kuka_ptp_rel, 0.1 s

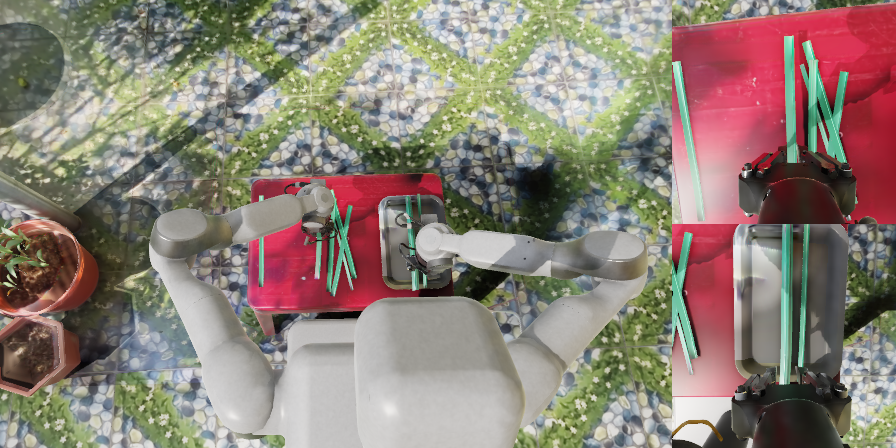R joints 13 40 -83 112 144 -20 60, 320 -171 88, -1 0 -100, 4 -100 0, 28. L joints -12 -60 80 -85 -148 28 -55, 437 115 46, 0 0 -100, -6 -100 0, 14. Camera 47 56 1433, 29 0 -96, -2 -100 -1

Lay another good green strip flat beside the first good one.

R: GRIP(28.2)
L: PTP_REL {A1 0.22, A2 1.78, A3 -0.21, A4 -0.54, A5 0.98, A6 0.76, A7 0.66}
L: GRIP(6.4)
